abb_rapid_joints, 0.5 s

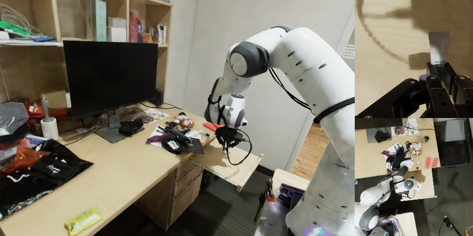R joints -8 51 -30 -117 57 162 2, 411 405 -4, 14 2 -99, -15 99 0, 14. Camera -580 163 603, 78 47 -42, 55 -83 11
MoveAbsJ [-7.9,51.1,-29.8,-116.5,56.7,161.7,1.6], vmax, fine, tool0;
g_MoveTo 13.6;

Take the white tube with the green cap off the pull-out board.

MoveAbsJ [-7.3,50.5,-30.6,-117.1,55.4,160.3,2.8], vmax, fine, tool0;
g_MoveTo 0.1;
